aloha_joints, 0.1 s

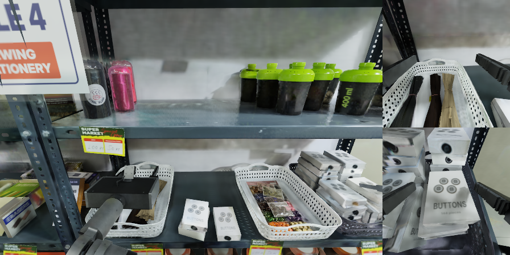R joints 144 -67 -34 -92 21 109 -52, 607 -643 132, 87 5 -49, 6 -100 0, 91. L joints -97 -117 148 -125 62 78 -21, 611 169 198, 99 -4 -14, -4 -100 0, 92. Torso joints 521. Base. Camera 129 0 516, 94 0 -33, 0 -100 -1
[-1.690, -2.039, 2.586, -2.185, 1.082, 1.355, -0.365, 1.00, 2.518, -1.161, -0.602, -1.600, 0.366, 1.904, -0.911, 0.99, 0.521, 0.000, 0.000, 0.000]

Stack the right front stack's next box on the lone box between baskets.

[-1.690, -2.039, 2.586, -2.185, 1.082, 1.355, -0.365, 1.00, 2.518, -1.161, -0.603, -1.590, 0.366, 1.893, -0.911, 1.00, 0.521, 0.000, 0.000, 0.000]
